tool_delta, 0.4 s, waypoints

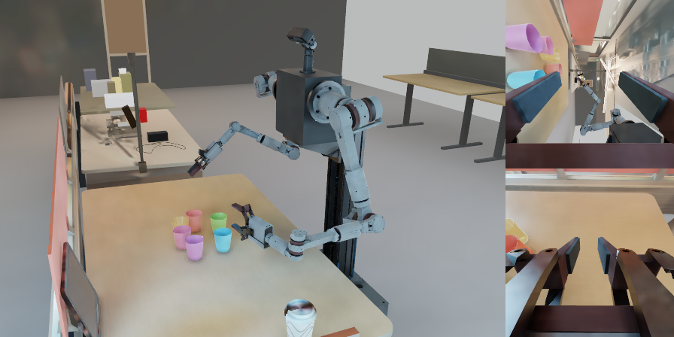R -302 774 2063, -70 66 -28, -37 -1 93, 28. L -72 720 1477, -66 -9 75, 3 -100 -9, 78. Base. Head 0 50. Camera 956, 0 34 94, 100 0 0

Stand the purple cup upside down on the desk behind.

R500500500500500500501 L500500500500500500500 B520500500 E500499
